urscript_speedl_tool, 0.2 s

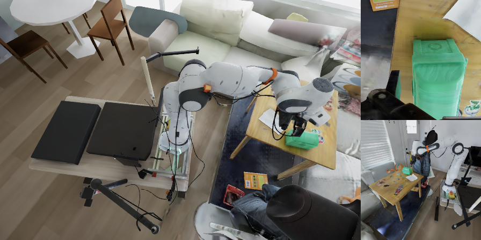R 589 805 392, 23 97 -1, 23 -4 97, 87. Camera 1499, 0 88 48, 100 0 0

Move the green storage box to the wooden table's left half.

speedl(in_tool([-0.050, -0.005, 0.014, 0.04, -0.08, 0.00]), a=5)
rq_move(0)
